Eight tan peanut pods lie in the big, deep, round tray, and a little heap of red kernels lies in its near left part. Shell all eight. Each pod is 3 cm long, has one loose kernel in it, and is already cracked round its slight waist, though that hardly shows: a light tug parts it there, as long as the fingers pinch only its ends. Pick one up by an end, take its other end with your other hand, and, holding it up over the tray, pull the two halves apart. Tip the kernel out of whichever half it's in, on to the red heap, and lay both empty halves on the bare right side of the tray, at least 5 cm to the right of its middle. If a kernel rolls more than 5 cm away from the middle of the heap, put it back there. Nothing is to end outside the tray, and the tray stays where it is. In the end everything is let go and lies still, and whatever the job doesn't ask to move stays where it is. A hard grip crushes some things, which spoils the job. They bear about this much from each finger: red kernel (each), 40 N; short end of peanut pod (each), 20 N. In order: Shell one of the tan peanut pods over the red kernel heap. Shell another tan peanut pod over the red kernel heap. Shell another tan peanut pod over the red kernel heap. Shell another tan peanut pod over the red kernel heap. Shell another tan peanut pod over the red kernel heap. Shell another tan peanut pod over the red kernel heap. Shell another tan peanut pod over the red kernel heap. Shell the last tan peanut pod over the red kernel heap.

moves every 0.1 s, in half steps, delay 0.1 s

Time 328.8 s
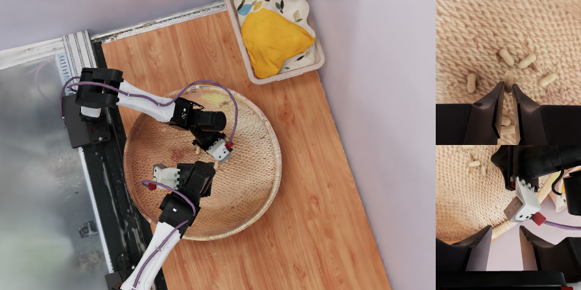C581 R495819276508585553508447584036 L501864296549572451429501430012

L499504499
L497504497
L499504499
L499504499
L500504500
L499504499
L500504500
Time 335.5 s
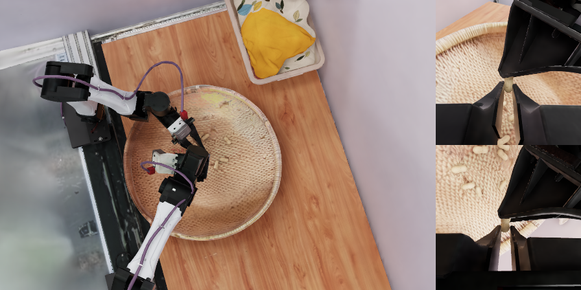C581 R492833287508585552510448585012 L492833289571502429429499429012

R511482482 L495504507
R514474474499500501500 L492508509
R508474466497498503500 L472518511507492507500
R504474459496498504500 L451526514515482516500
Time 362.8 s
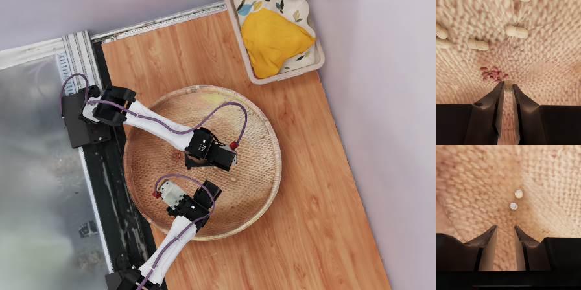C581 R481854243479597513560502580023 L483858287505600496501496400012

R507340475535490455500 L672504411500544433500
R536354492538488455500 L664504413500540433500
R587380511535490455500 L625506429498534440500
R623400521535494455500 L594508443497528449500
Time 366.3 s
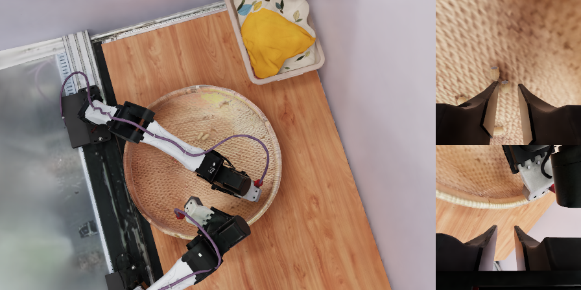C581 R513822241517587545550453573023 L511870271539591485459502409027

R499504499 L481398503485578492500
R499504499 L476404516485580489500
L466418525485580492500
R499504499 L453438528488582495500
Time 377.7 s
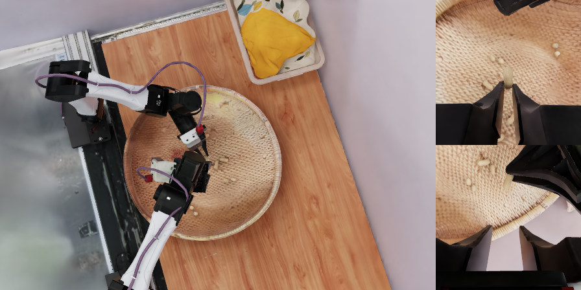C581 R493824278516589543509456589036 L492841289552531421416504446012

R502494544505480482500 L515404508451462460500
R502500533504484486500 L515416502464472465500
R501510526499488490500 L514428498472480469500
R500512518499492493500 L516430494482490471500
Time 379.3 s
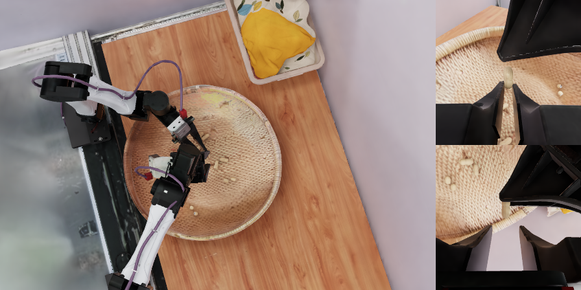C581 R493825285519587546494454588036 L492831290571501430430500429012

L501506501
L501508501
L501506501
L500508500
L500508500
L500508500
L500506500
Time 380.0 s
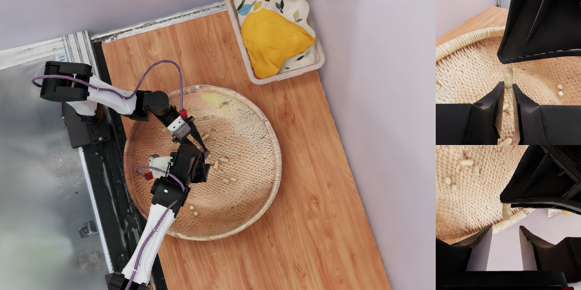C581 R493826285519587546494454589036 L492831290571501430430500429012

L500504500
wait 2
R501506504
R502512511503500500500
R503520513501500501500
R503524513
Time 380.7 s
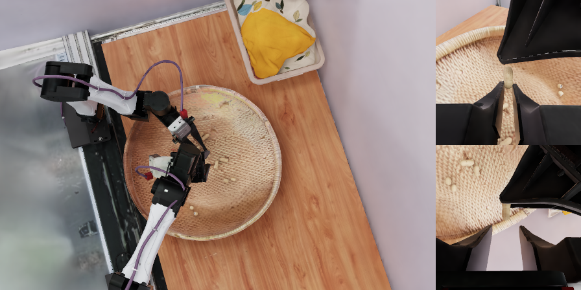C581 R493827285519587546494454589036 L492832290571501430430500429012

R503520516
R503516516
R503510516
R502506514
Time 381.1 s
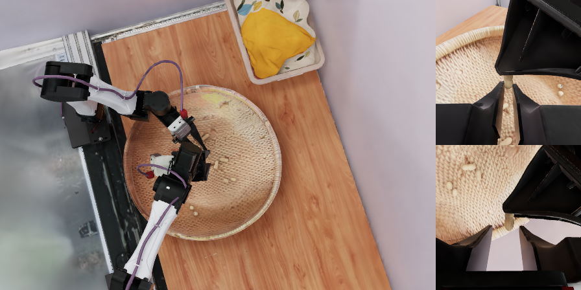C581 R493830286518587545494455589036 L492832290571501430430500429012

R502504511
R501500510
R501500507
R500500506
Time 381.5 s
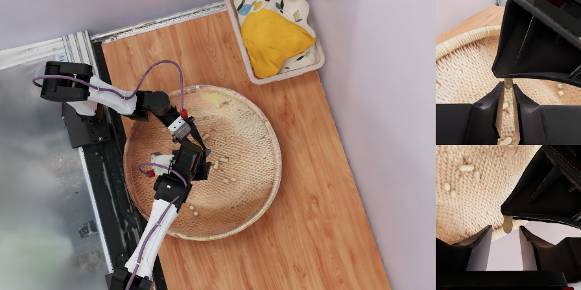C581 R494831287518587545494455589036 L492832290571501430430500429012

R500500506
R500500506
R498498504
hold
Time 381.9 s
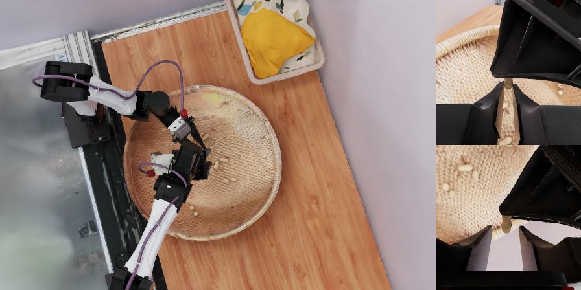C581 R494831288519587546494454589036 L492832290571501430430499429011

hold
hold
R499500501499502501473
R499500501499502501473
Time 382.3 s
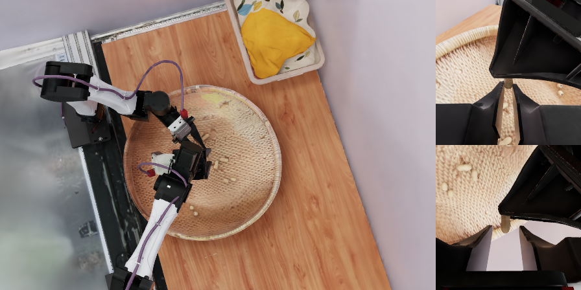C581 R494831288519587546494454589032 L492832290571501430430499429011

R499500501499502501481
hold
R499494499 L500496500
R499494499 L500496500
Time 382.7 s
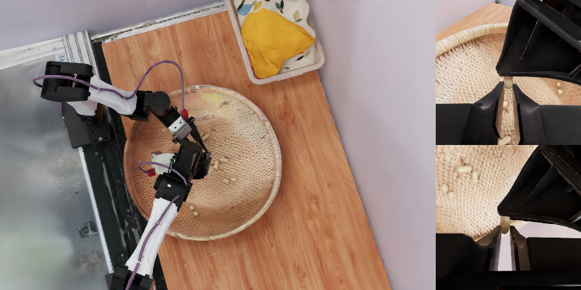C581 R494832288519587546495454589012 L492833290571502430430499429011

R499492493497498500500 L499498501
R498490486496498501500 L497500503
R505478482 L494504505
R512468481499500501500 L493510507
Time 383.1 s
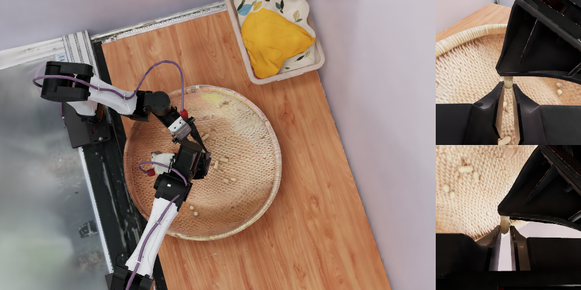C581 R494831288518587545495455589012 L492832290571502429429499429011

R512470471497500503500 L471522507509492508500
R503478465495500507500 L450538510519482521500
R499486450494500511500 L427570514528468537500
R502488434489504512500 L415594519535458549500
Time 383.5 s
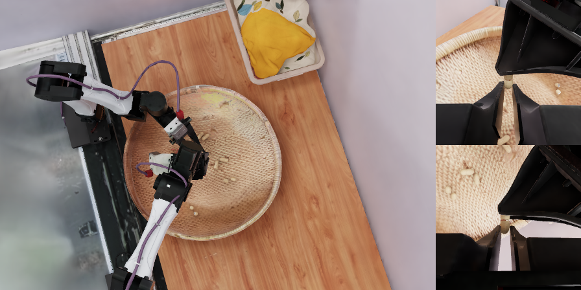C581 R491830288513588546495455589012 L489830290573503432432501427011

R514488410485510510500 L412614522538456557500
R520488396482514510500 L415626528539452565500
R506492401486512518500 L424636538540448569500
R491498406487510522500 L428638545540444572500
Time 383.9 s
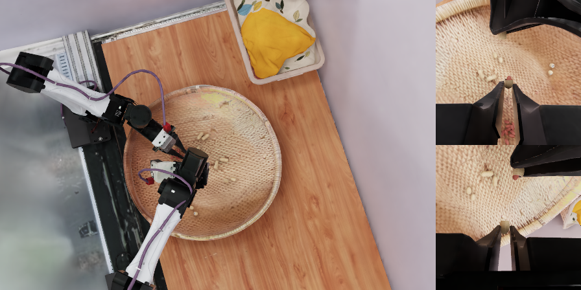C581 R492830278508592538502461592012 L477837288580525445443501418011

R485516414487510528500 L438622547534442571500
R483530418485510532500 L449596545529442565500
R484542428485510535500 L462582542525442564500
R483548435487510536500 L462578539522444564500
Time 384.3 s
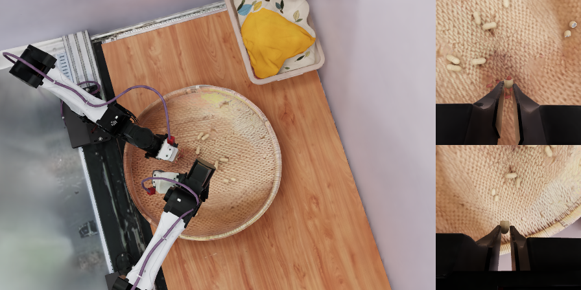C581 R492832268500595531510469594012 L468853290575558469462500407011

R483556445485512537500 L467568535518446562500
R483566451484512539500 L468558531513448560500
R483576459481512541500 L472544525510452556500
R481584461479512543500 L475536523510456553500
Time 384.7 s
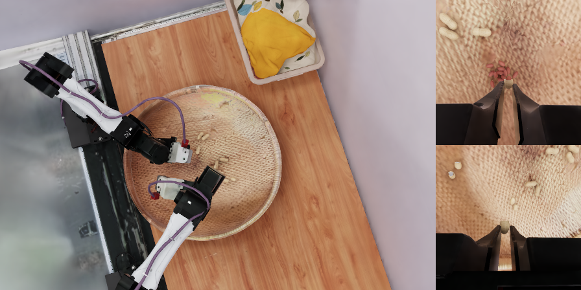C581 R492838262489596526519477595012 L467861292560579490484500401011

R482584465479512543500 L473528521507460550500
R483580469481512541500 L474524525504462547500
R493576480484512536500 L472520525503466546500
R501572489488512529500 L470518521500468545500
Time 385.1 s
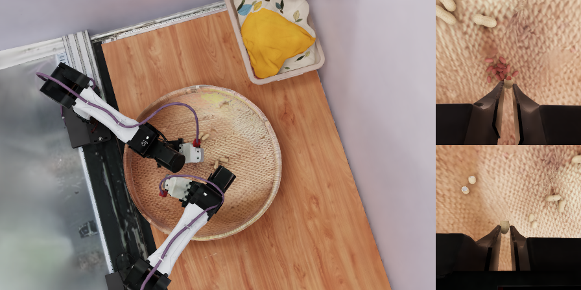C581 R491851259475595517527490596012 L467864292544590500501500400011

R500564492495508521500 L469514517499472544500
R498556491499506514500 L468512515498472542500
R495548491502504509500 L467510514498474542500
R491550487501504510500 L467508514498474542500
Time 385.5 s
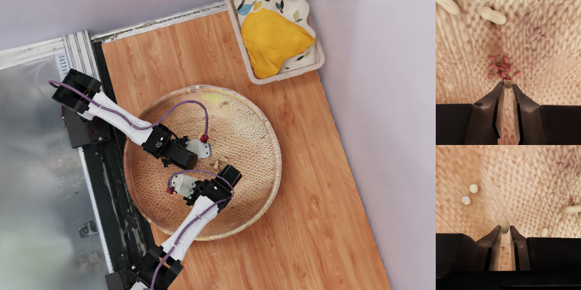C581 R492861259468594512530498595012 L467865292529596503513500401011

R491548487501504510500 L468506512496480544500
R492544488500504508500 L467506514496484547500
R491538487500504508500 L465504512494490548500
R491532484498504510500 L462504512494494551500
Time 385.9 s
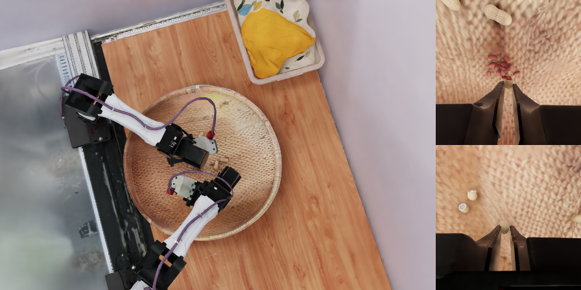C581 R491866258467594512530499595012 L468865292514599502522499402011

R491528484498504510500 L467502508493496552500
R491526484500504508500 L474500504493500552500
R491524484500504508500 L479498503493502552500
R491522484500504508500 L479498503493504552500
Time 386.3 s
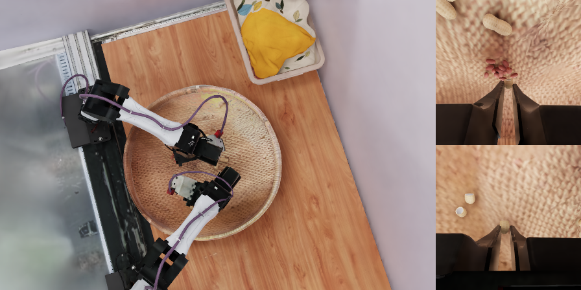C581 R491869258467594512531499595012 L471866292497600498526499403011

R492518485500502508500 L467496508495504542500
R492516485500502508500 L458492510498502534500
R491514484498502510500 L453488513501502526500
R491512484498502510500 L458488510500502521500
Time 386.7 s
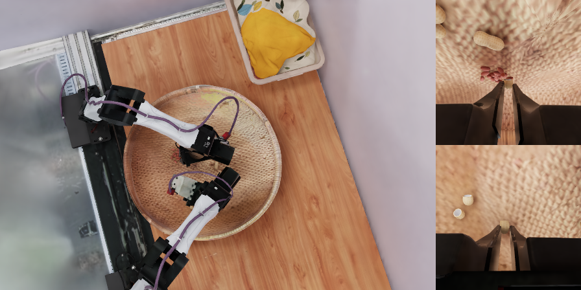C581 R491870258467594512531499595012 L473867291485599495525499403011

R490510482498502510500 L465490509502502517500
R491508484500502508500 L467492508501502516500
R490508485500502508500 L471492510502502514500
R492504488500502506500 L478494509501500510500
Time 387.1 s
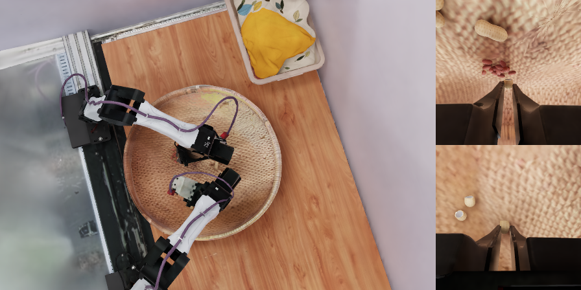C581 R490872257465593512532500595012 L470866291481598496524500403011

R495500497 L485498508501500507500
L493500504
L497502503
hold
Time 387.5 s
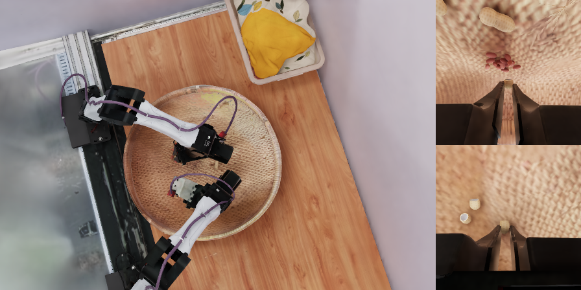C581 R490872256463592512533501594012 L468865292477597496524501403011

hold
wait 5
R491480487496498504512 L514494501501512483500
R480464475490498509512 L527486503500524467500
R482428473490502506510 L527472500500534452500
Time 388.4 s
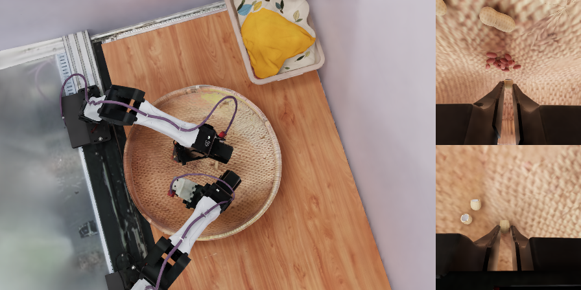C581 R489872255462592511533503594018 L468866292478597496523501403011

R490392482494506500500 L530450497499540439500
R505348493508512482500 L549442480497542433500
R510320494517518468500 L571448466495542432500
R511310479525524456500 L607468445497542433500
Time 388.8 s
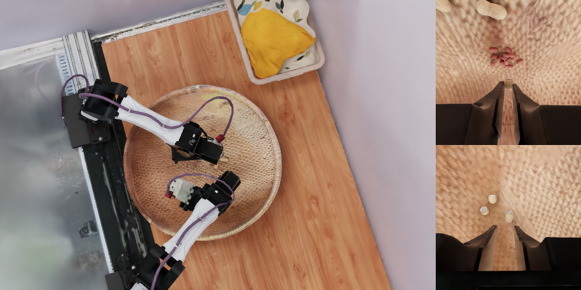C581 R488860253463592511534503594023 L469861293498600497506497400011

R516312473530528449500 L624484432501542435500
R541334474536528447500 L648484414500544433500
R566358478537528445500 L669482398497542430500
R606404472531530451500 L663488400496536439500
